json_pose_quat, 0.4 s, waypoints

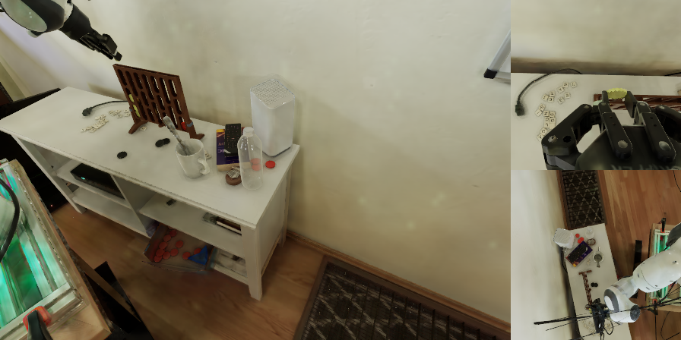R 460 321 280, 54 19 -82, 33 -94 0, 30. Camera 182 -577 570, 50 52 -70, 69 -72 -4
{"arm": {"position": [0.460, 0.321, 0.280], "rotation": [0.050, -0.940, -0.159, -0.296], "gripper": 0.030}}

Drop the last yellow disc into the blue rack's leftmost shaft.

{"arm": {"position": [0.459, 0.323, 0.273], "rotation": [0.050, -0.941, -0.156, -0.296], "gripper": 0.000}}
